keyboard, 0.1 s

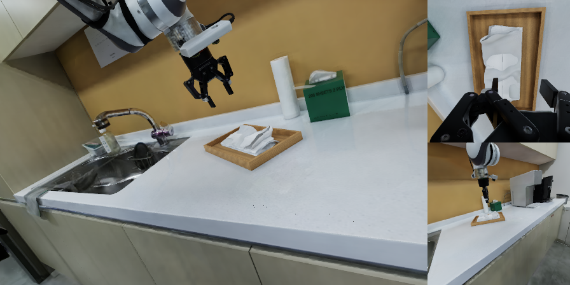R -16 112 693, 18 98 9, -88 20 -42, 60. Camera 294, -11 31 94, 94 34 0

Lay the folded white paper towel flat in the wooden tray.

-
